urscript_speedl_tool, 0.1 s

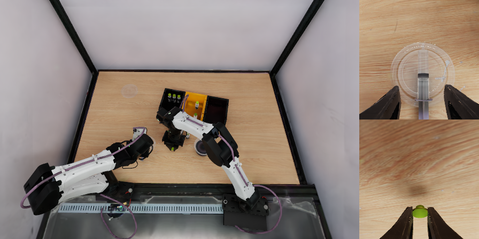R -31 942 361, -8 96 -26, 96 1 -26, 15. L -176 888 364, 8 79 61, 99 0 -13, 41. Camera 968, 0 87 49, 100 0 0

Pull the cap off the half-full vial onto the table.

speedl(in_tool([0.000, 0.000, 0.000, 0.00, 0.00, 0.00]), a=5) # right
rq_move(255) # right
speedl(in_tool([0.000, 0.000, 0.000, 0.00, 0.00, 0.00]), a=5) # left
rq_move(141) # left
